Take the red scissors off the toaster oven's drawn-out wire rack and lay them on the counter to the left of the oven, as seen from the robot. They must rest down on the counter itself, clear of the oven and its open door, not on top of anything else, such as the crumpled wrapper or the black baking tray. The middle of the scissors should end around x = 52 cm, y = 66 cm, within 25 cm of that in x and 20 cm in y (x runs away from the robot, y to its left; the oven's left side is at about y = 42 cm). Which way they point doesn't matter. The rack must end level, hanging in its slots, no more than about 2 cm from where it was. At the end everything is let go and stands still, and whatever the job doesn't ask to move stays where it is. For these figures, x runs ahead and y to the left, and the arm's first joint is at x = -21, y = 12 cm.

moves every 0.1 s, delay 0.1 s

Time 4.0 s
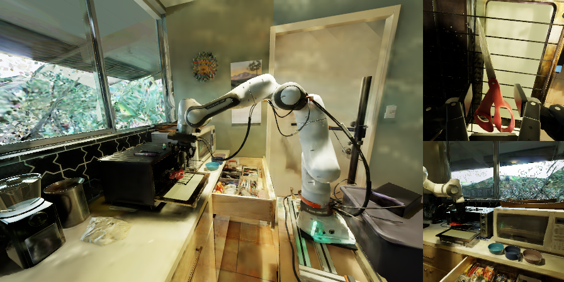C512 R451574451483599502597517485058e577491419

hold
hold
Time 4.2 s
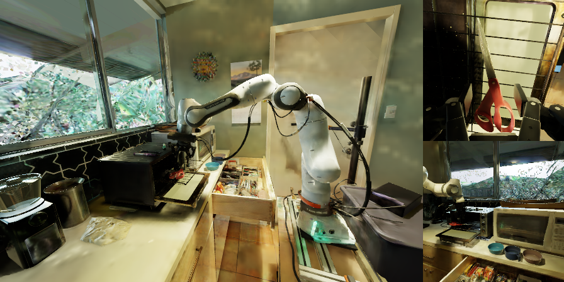C512 R451574451484599502597516485058e577491419

hold
R499506498
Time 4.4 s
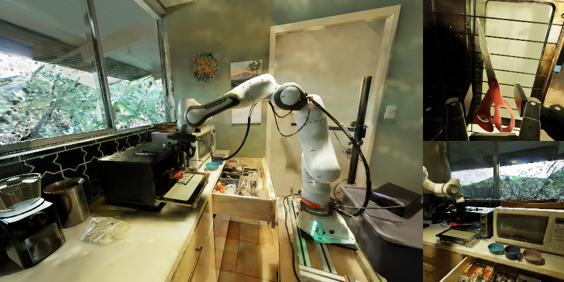C512 R451574451484599502597516485058e576491419

R498511495
R496519493
R495525493
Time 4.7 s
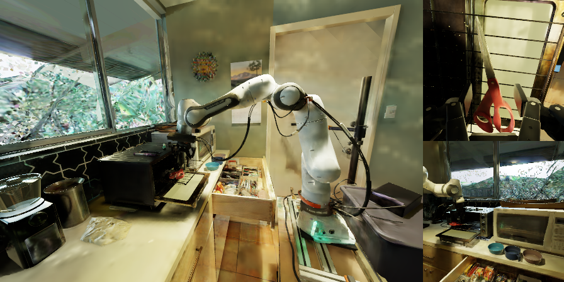C512 R451575450485599502598515485058e576491419

R494525495
R494524498
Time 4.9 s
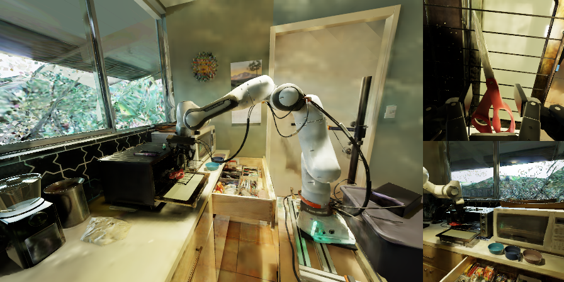C512 R451577449486599502598514485058e575492419

R496519500501500503500
R497515501501500503500
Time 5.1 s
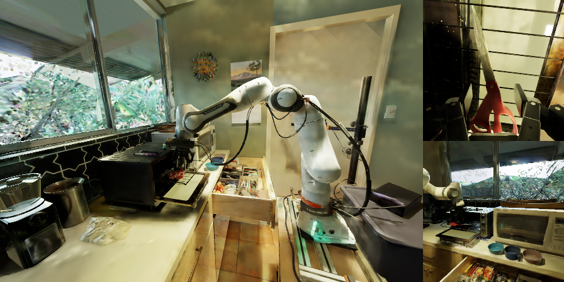C512 R450582449486599502598514485058e573493420

R498510500501500503500
R499507500501500503500
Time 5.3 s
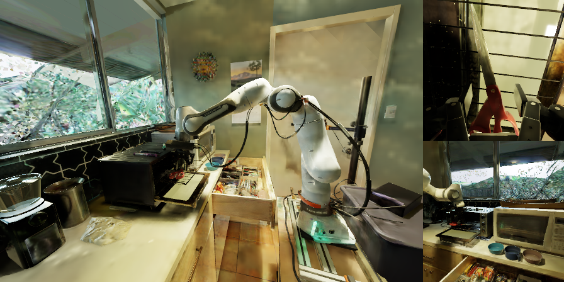C512 R449583449486599502598514485058e572493420

R499505500501500503460
R500504500501500503460
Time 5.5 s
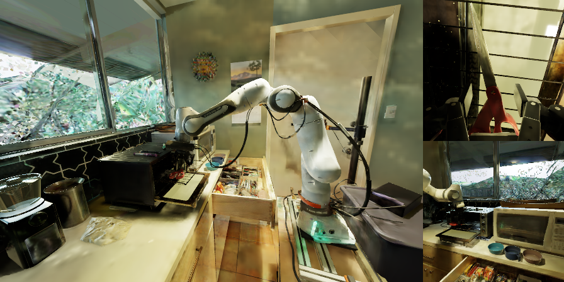C512 R449584449486599502598514485058e572494420

R500503500501500503460
R500503499500500503460
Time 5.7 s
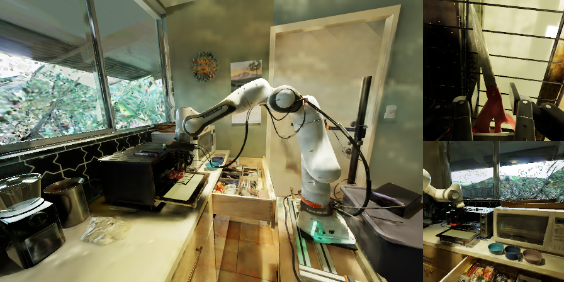C512 R449584449486599502598514485040e572494420

R500504498500500503465
R500504498500500503475
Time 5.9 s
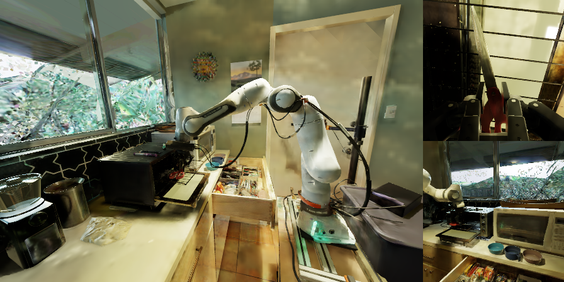C512 R449584449486599503598514485024e572494420

R501504497500500502477
R502504497499500502477
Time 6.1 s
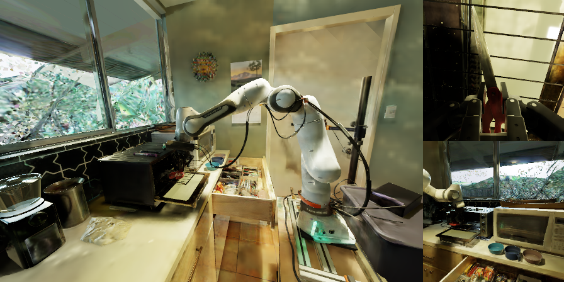C512 R449584449485599503598515485022e572493420

R502504497499500501477
R502504497
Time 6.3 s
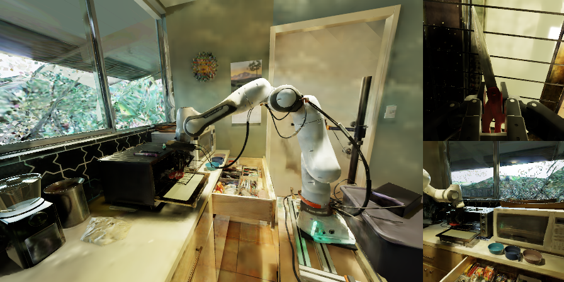C512 R449584449484599503598516485022e573493420

R502505497
R502505497
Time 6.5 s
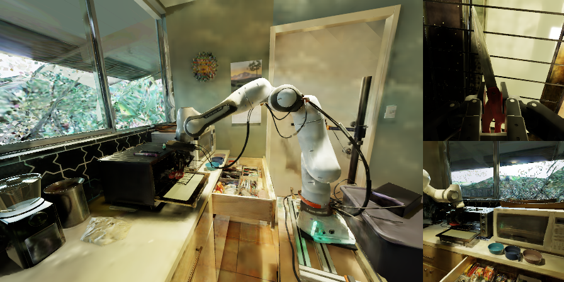C512 R449584449483599504597517485022e573493420

R502505497
R502500497
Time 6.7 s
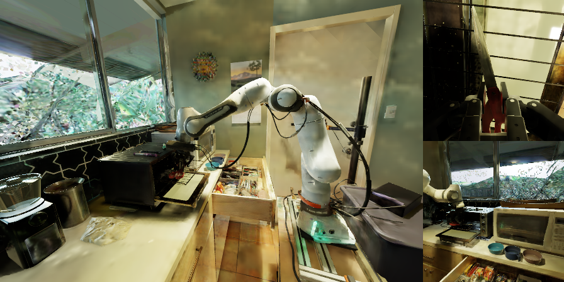C512 R449584449483598504597517485022e573493420

R503495497
R506488496
R508480496
R516472494
R524465492
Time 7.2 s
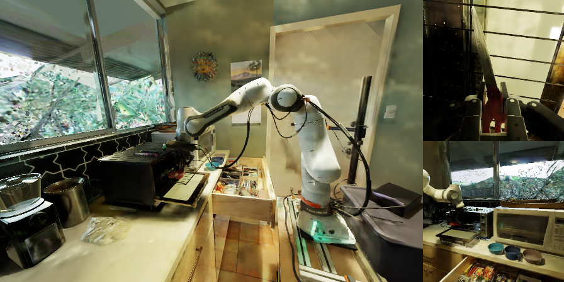C512 R449583449483598504597518485022e574493420

R533463490
R539464489
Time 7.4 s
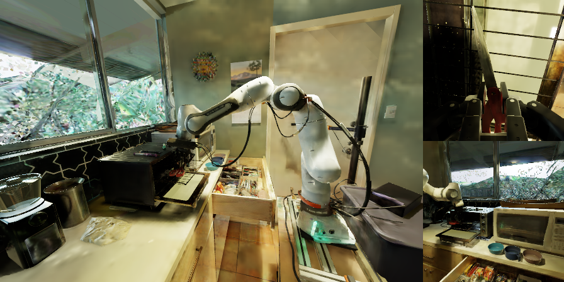C512 R450580449482598504597518485022e576491419

R533473491
R525481494
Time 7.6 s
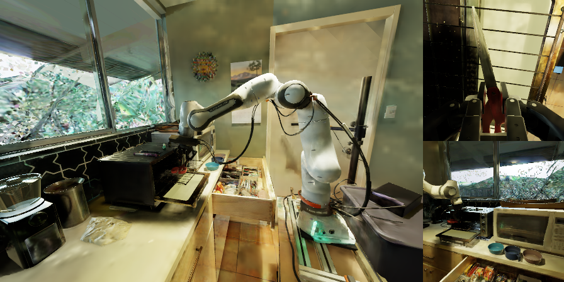C512 R453577448482598504597518485022e579490418

R517488496
R511492498
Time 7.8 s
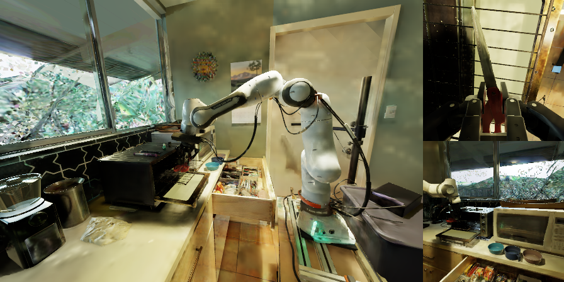C512 R457574446482598504597518485022e583488416

R507493500
R504494501
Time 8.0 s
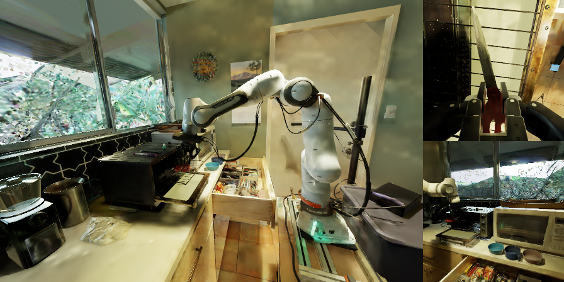C512 R459573446483599503597517484022e584487416

R501496502
R500498502
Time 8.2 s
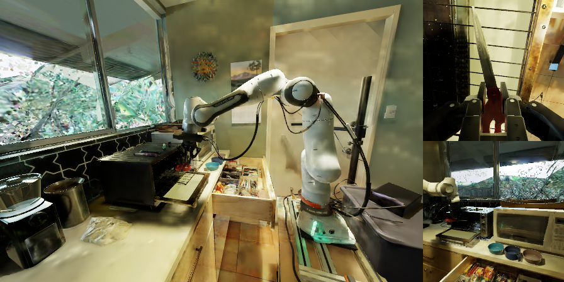C512 R459572446484599503597517484022e585487416

R499499502
R498500501
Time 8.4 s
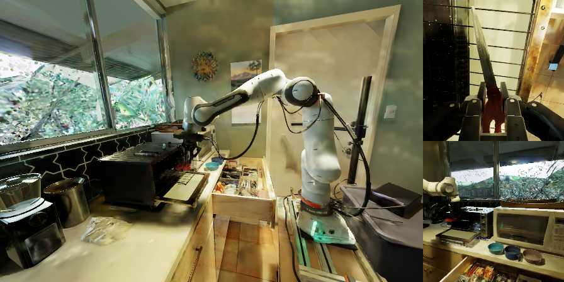C512 R460572446484599502597517484022e585487416

R498500500
R498500500
